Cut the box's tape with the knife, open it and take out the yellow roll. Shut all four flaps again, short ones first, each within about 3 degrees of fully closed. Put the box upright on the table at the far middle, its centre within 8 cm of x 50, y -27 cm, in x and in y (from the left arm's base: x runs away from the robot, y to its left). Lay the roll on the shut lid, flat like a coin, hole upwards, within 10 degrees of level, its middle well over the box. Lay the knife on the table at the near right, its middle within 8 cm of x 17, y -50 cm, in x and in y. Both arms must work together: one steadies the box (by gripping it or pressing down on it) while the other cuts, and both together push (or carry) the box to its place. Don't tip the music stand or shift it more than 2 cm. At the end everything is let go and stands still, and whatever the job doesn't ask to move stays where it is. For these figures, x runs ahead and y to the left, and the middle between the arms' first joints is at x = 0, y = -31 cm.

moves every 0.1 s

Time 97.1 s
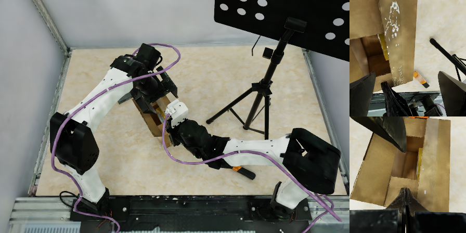C561 R484703356438532571576503565000 L484696374526593527580463548088

R508517498497500493500 L500501498
R508517498497500493500
R508517498497500493500
R508517498497500493500
R508517498497500493500
R508517498497500493500
R508517498497500493500 L501512499
R508517498497500493500 L502523499
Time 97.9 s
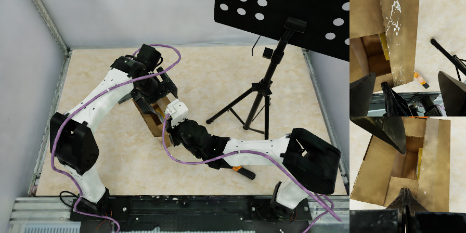C561 R484703356438532571576503565000 L484697373525593526580464549088

R508517498497500493500 L505529501
R508517498497500493500 L508527506
R508517498497500493500 L512523512503500498500
R508517498497500493500 L512523514503499498500
R508517498497500493500 L510520512
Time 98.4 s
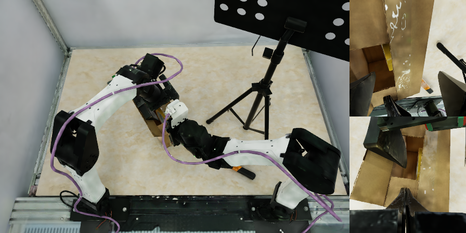C561 R484703356438532571576503565000 L486705373526593527580464548088

R508517498497500493500 L509522511
R508517498497500493500 L508523510
R508517498497500493500 L507525509
R508517498497500493500 L506524507
R508517498497500493500 L508520508
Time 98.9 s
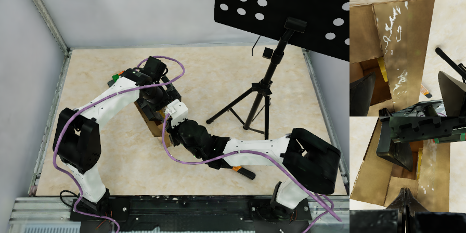C561 R484703356438532571576503565000 L487709374526592528579463549088

R508517498497500493500 L509515509
R508517498497500493500 L511513509
R508517498497500493500 L512510511
R508517498497500493500 L510507511
R508517498497500493500 L509503512
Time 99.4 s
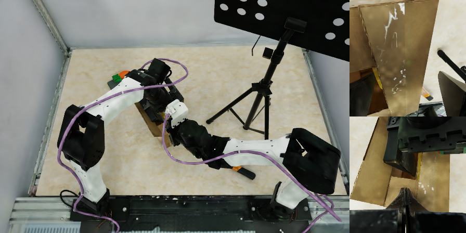C561 R484703356438532571576503565000 L489712374525593526580465549088

R508517498497500493500 L506502511
R508517498497500493500 L506501511
R508517498497500493500 L506501511
R508517498497500493500 L506501511
R508517498497500493500 L505502509
R508517498497500493500 L503502506
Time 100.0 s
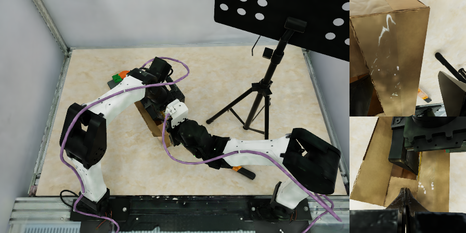C561 R484703356438532571576503565000 L490713376525593526580465549088

R508517498497500493500 L503500504
R508517497497500493500 L503498503
R508517497497500493500 L502498503
R507517497497500493500 L502498502
R507517497497500493500 L502498502
R507517497497500493500 L502498502
R507517497497500493500 L501498502
R507517497497500493500 L501498502
R507517497497500493500 L501498502
R507517496497500493500 L501499501
R507517496497500493500 L501498501
R507517496497500493500
R507517496497500493500
R507517496497500493500 L501496501
R507517496497500493500 L501493501
